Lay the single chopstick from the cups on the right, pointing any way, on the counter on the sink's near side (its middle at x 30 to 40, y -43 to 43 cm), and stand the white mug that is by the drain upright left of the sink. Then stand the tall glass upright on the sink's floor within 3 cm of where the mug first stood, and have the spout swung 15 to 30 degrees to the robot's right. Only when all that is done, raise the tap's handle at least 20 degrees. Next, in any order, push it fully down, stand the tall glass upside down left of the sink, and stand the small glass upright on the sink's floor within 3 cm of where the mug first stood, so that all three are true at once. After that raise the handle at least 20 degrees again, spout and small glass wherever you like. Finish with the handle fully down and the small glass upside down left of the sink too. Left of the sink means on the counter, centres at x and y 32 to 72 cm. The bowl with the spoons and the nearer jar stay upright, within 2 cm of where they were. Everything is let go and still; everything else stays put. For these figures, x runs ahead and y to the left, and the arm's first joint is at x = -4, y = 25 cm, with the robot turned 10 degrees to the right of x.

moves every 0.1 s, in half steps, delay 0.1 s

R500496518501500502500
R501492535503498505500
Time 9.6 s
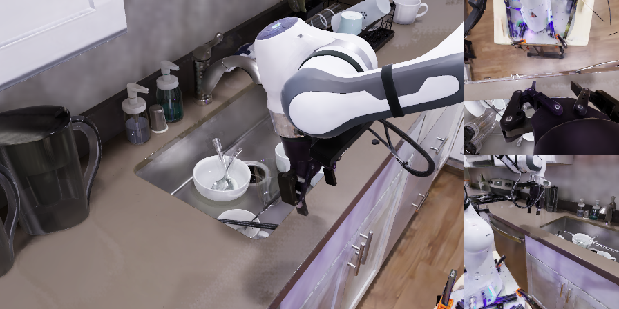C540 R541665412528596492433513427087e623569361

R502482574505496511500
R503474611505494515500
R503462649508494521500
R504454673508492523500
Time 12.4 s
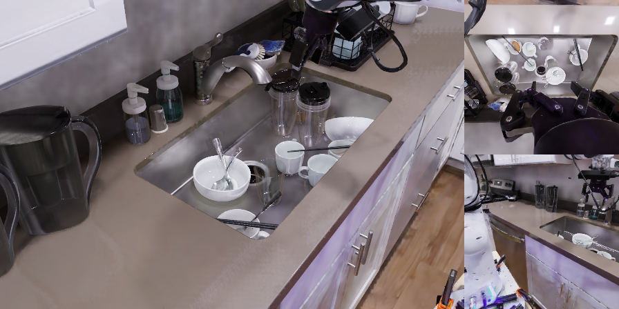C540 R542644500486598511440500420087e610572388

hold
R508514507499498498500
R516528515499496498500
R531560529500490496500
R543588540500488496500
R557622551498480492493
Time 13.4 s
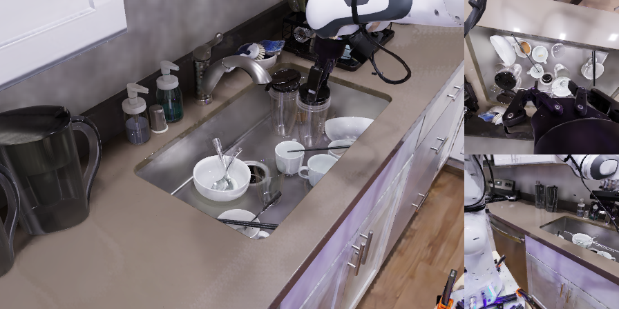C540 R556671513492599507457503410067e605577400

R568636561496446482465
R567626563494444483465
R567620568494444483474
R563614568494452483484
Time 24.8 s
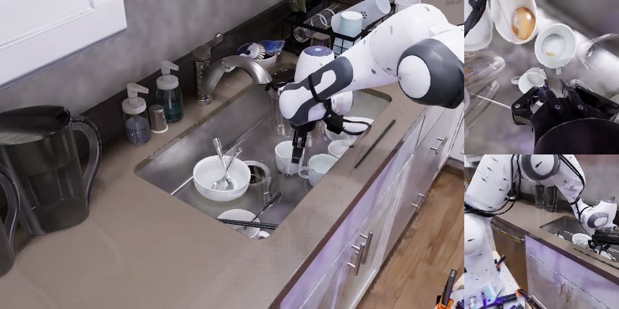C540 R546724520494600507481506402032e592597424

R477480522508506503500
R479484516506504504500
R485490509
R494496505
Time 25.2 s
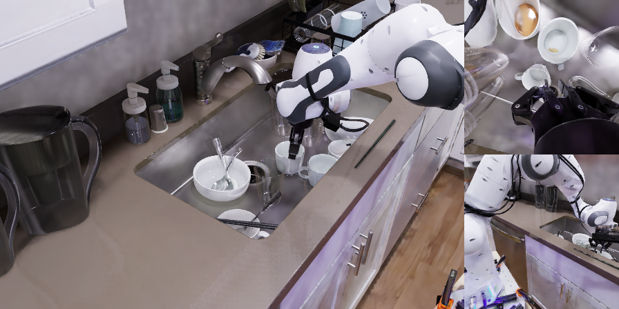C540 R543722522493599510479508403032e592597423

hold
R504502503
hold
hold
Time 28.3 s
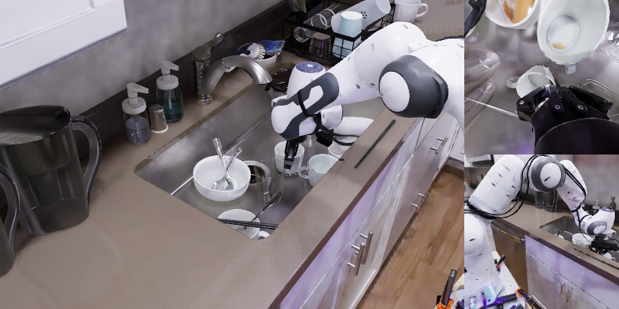C540 R541735524493599509478507403006e589605429

R506298489
R509268476
R510266447
R514276421
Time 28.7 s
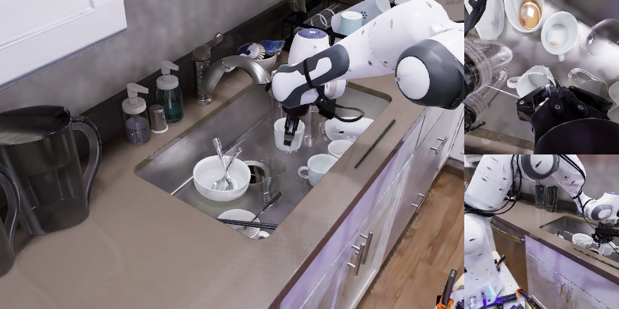C540 R539710524491599509478506403006e593595421

R511308382
R506336353
R497376320
R489406298
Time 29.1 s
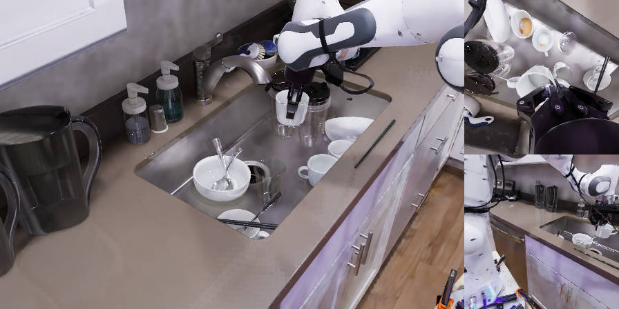C540 R537679508491599508479506402006e601580403

R480440284505502497493
R473462278506502499493
R464484283507502501493
R455494291510502502493
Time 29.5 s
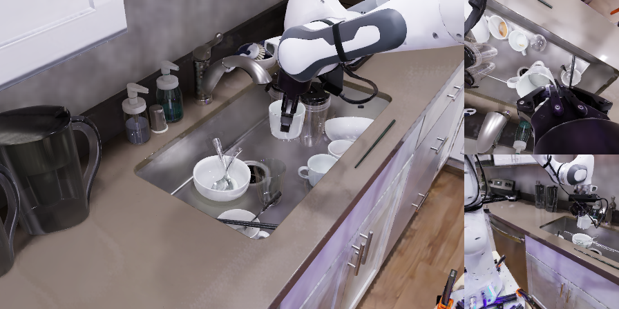C540 R529673475492600506479504402006e607572385

R440502305512502503493
R427506316512502503493
R410508328511502506493
R398508338511504506493
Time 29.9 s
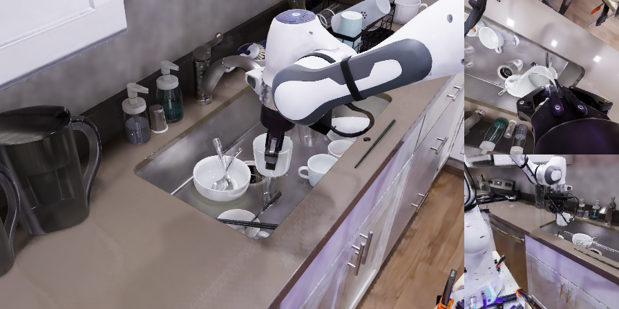C540 R519675447494600506480504402006e611569374

R381504350512504507493
R368500361511504508493
R351498371509502509493
R334496381506502508493
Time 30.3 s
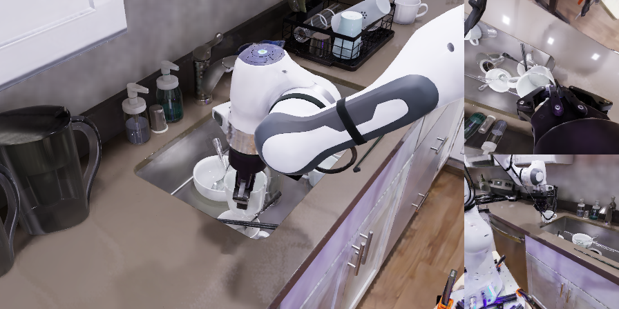C540 R502677420493599509479507402006e609570370

R313492393506502508493
R301492401503502507493
R305498410501502506494
R313504417
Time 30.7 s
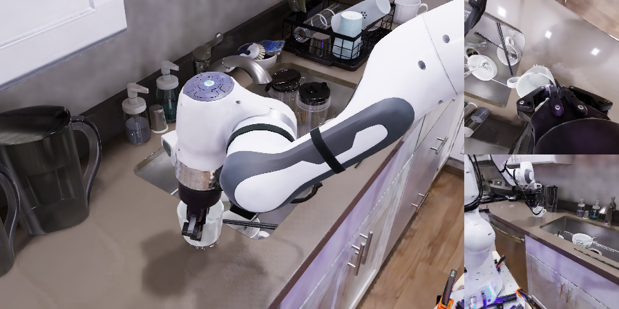C540 R479677400490599511479509403006e598572375

R341514433
R364524445
R399530459
R426532470
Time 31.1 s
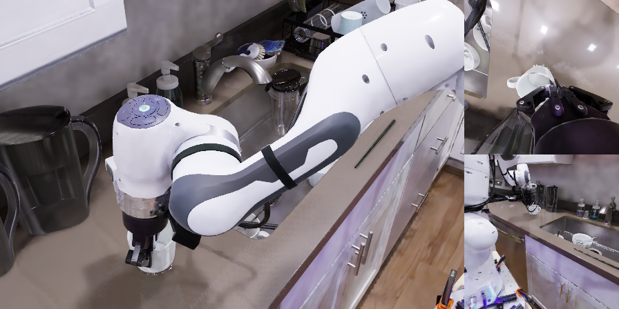C540 R459680388489599509479507402006e582580381

R451528485505504502494
R468522497505504502494
R478514504506502504494
R481508507506502504493
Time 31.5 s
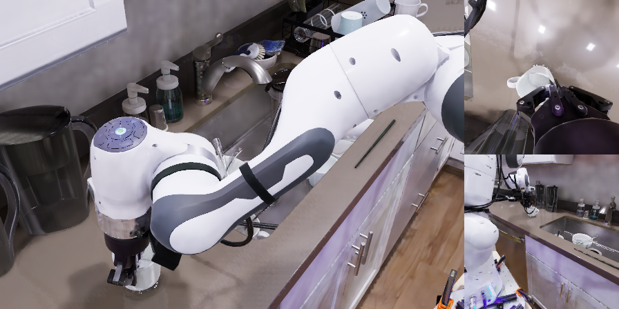C540 R454686384490599508478506403006e575584383

R482504508507500506494
R481504507507500506494
R481500507507500506494
R481498507505500506494
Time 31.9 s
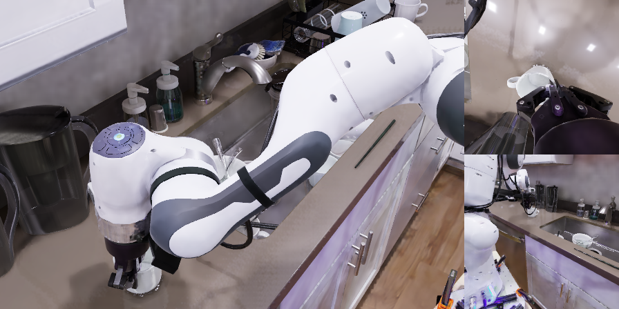C540 R454688384491599509478507403006e574585384

R481496507505500506494
R481496507505500506494
R481496507505500506494
R481496507505500506494
R483496506505500506494
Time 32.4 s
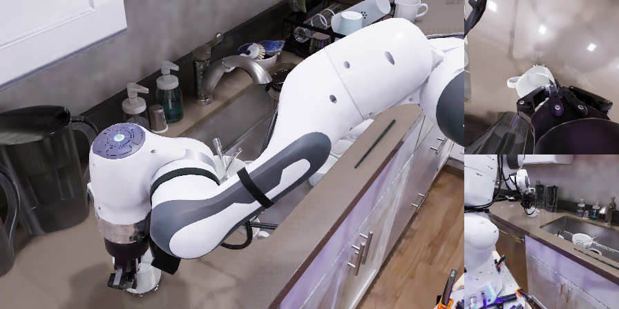C540 R453688384490599509478507403006e574585384

R486496504
R492496502
R496498502
hold
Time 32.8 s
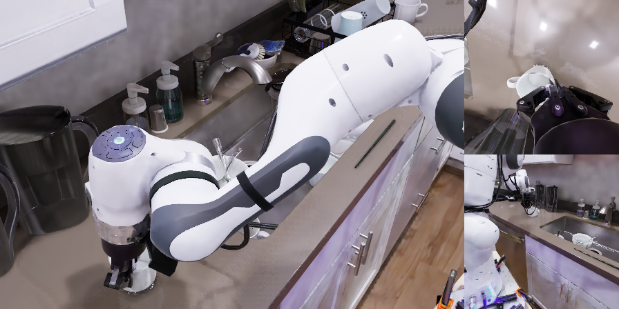C540 R451687385488599511478508403006e573585383

hold
hold
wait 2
R502500499500500500526
R500500500500500500526
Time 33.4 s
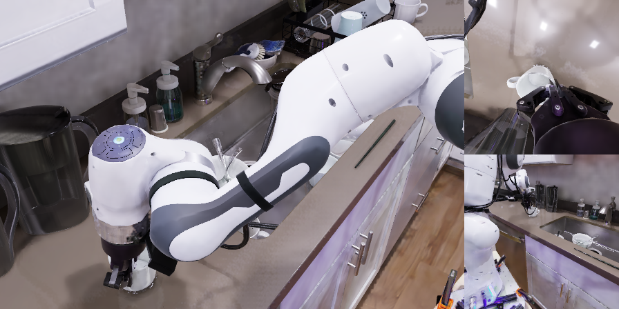C540 R451687385488599511478509403007e573585383

R502500499499500498524
R505504497499500498515
R509508496498500496506
R509510496
